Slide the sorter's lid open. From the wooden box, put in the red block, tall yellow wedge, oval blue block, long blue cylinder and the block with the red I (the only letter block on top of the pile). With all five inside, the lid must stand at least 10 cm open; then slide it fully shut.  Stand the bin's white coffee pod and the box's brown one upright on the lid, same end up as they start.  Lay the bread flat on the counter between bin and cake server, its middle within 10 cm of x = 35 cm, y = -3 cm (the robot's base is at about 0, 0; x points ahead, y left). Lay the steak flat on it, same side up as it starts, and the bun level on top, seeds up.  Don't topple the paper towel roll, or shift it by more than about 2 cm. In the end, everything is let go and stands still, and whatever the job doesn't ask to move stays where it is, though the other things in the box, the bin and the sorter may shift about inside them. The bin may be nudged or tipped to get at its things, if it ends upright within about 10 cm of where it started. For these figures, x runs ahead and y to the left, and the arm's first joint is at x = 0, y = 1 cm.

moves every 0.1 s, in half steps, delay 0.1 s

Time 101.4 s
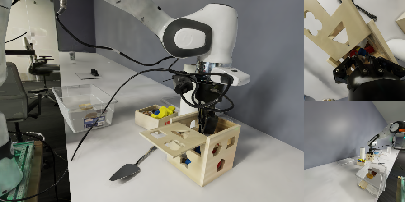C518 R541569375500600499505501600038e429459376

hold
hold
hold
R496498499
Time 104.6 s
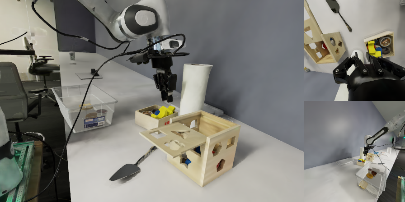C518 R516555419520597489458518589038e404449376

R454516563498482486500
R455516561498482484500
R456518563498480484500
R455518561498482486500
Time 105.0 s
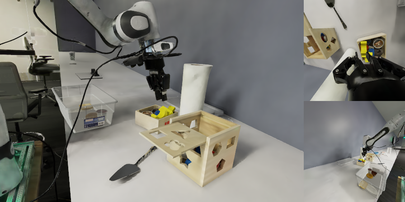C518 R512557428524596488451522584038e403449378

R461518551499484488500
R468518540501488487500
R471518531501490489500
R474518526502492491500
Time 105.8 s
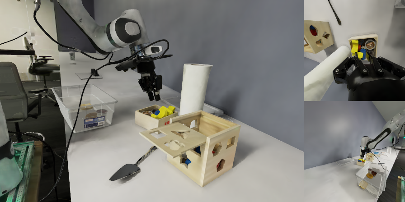C518 R506561438531594488442529576038e402449379

R480516524504494493500
R483514520504496493500
R484510515505498494500
R487508512505498494500
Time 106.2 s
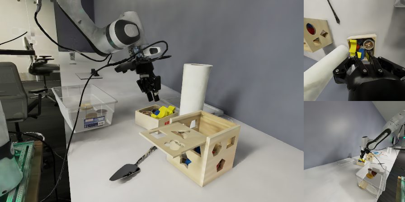C518 R505562440532594488441530575038e402449380

R487506512505498494500
R486506510505500494500
R486506510503500495500
R486506508
R489502505
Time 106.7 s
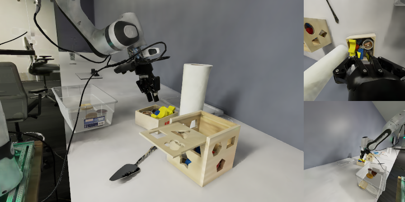C518 R505563441534594489441530575038e402449380

R494498502
R497496497
R499494496
R499494496
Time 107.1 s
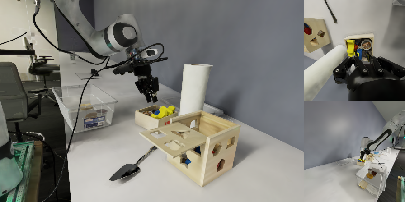C518 R504564442534593490441530575038e402449380

R499496496
R499498496
hold
hold
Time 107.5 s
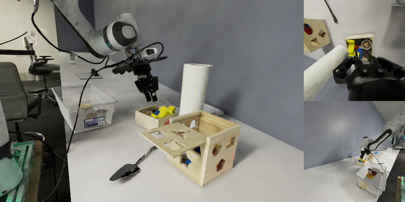C518 R503563442535593490441530575038e401448380

hold
hold
R501502498504508501540
R499502496508518500540
R496504495512532499540
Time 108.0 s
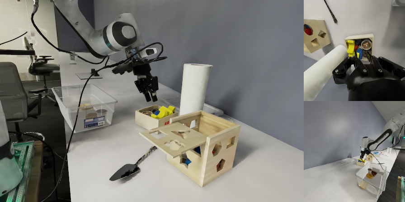C518 R503563442535593490443530576046e401448379

R494506495516540499532
R492506494520546498523
R492508494520548498515
R492508494522548498506
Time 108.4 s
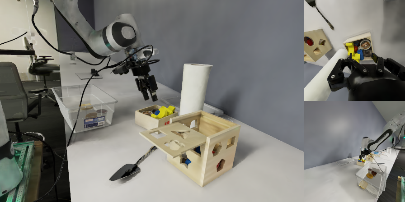C518 R503564441534593490456526586076e401448379

R491508496523548500500
R491506496525550499500
R491506496525550499500
R491506496525550499500
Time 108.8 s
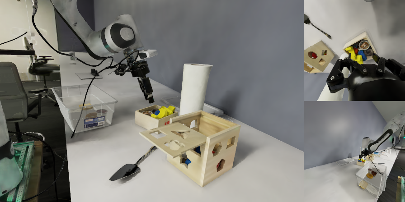C518 R502565440533594491482516597082e400448379

R489508497525550499500
R489508497523550500500
R489508499523550500500
R489508499523550500500
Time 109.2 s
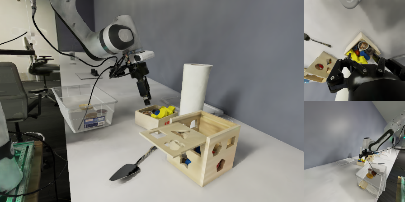C518 R501566439533594492508506600082e400448378

R490510501525550499500
R489512499525550499500
R489512499525548499500
R489514499523548500500
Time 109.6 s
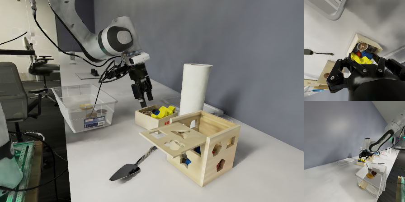C518 R500567439533594494532495595082e399448378

R487516499523548500500
R490526503519540501500
R493532504517530501500
R497532505513522501500
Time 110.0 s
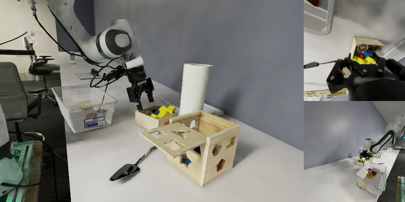C518 R498570438533594495552486585082e399448378

R502532506509514502500
R506532507504508501500
R509532508
R510532507
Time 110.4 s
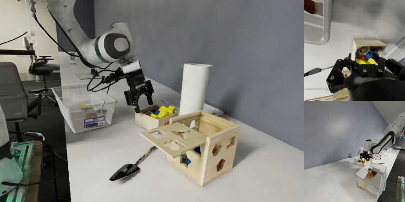C518 R497573438532595497557483580082e400448378

R510532507
R510530507
R510524507
R510518507
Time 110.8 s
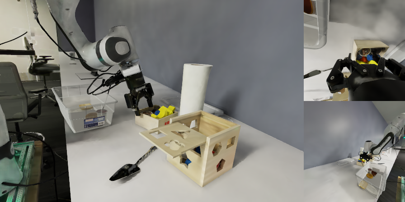C518 R497576438532595496558483580082e402449379

R510514507
R510510507
R510508507
R508506506
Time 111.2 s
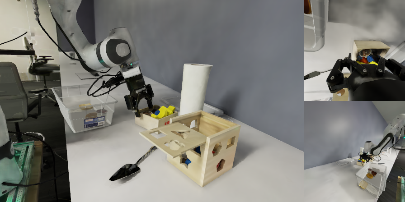C518 R498577438532595497558483580082e403449380

R508502506
R506500505
R505498503
hold
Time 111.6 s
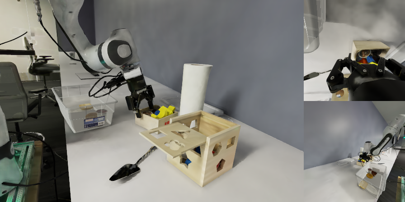C518 R499578439532595497558483580082e404449381

hold
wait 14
R498504499
R496508499
R496512499
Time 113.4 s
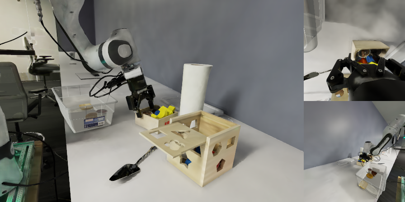C518 R499578439532595497558483580082e405449381

R494518500
R494520500
R494520500
R493516498
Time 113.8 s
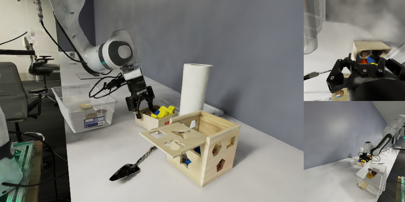C518 R498579439532595496558484580082e405450381

R491512496
R490510495
R488508493
R487506491
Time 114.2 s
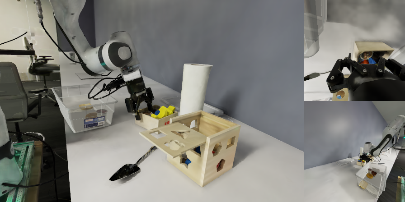C518 R498581438531595495558485580082e406450381

R485502490
R488500493
R491496496
R493494498
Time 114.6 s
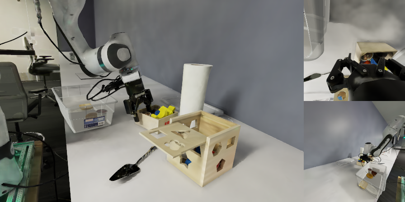C518 R496582437531595495558486580082e406450381

R494494500505498496500
R494494500
R494494500
R495494497
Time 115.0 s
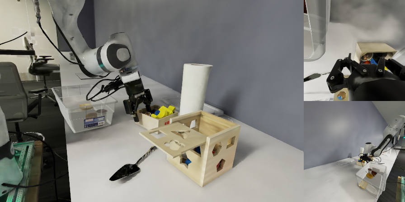C518 R496582437531595496558485580082e405450381

R497496497
R499496498
hold
hold
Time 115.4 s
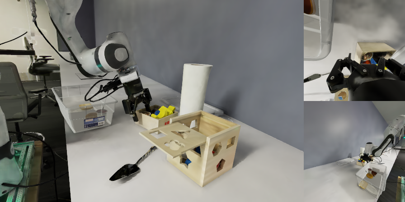C518 R496581436532595497557483580082e404449380

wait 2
R504488505
R507474509
R509450510498496501500
R510428512497492503500
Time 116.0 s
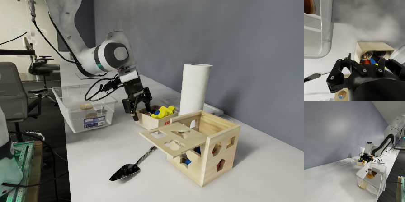C518 R496580437533594498557482580082e403449379

R510430512488478503500
R506440513483466505500
R502458514479456506500
R502472516477452507500
